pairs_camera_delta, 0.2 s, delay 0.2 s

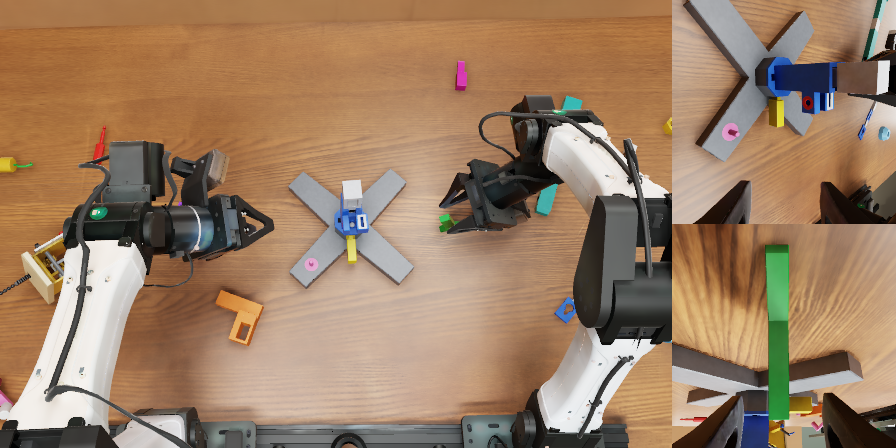R 182 -11 904, -60 38 71, 19 92 -34, 42. L -107 6 775, 69 -1 73, 70 -25 -67, 36. Camera 913, 0 -34 -94

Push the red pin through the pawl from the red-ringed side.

R: position x=-5 y=+3 z=+7 rotation rx=-0.3 ry=+0.1 rz=+0.8 grip=+1 | L: position x=+0 y=+0 z=+0 rotation rx=+0.0 ry=-0.1 rz=+0.0 grip=+1
